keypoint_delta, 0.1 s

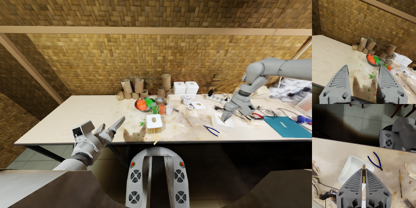R 529 535 430, 0 100 -2, -99 -1 -16, 9. L -244 416 317, -2 39 92, 94 -32 15, 119. Base. Camera 638, 0 66 75, 100 -1 0

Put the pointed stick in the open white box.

R512519511505501507496501506 L500500500496502500504499501 B500500500
